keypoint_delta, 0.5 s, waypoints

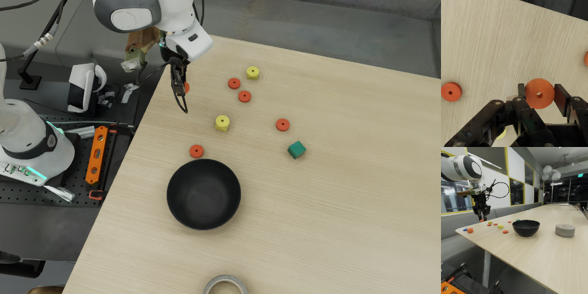R -101 633 506, -4 100 -1, -1 1 100, 36. Camera 731, 0 89 46, 100 0 0

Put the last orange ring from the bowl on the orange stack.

R470532610500500536498499465
